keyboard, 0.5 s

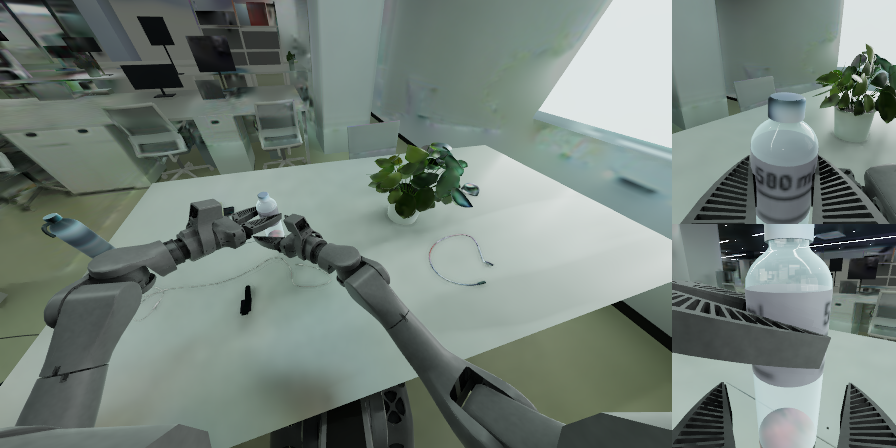R -223 476 448, -75 26 61, 63 0 77, 119. L -211 403 446, 57 26 78, 81 0 -59, 61. Base. Camera 629, 0 71 70, 100 0 0

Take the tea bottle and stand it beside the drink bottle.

R> d37 r13 s25 L> a41 f6 w12 k1 q1 x41
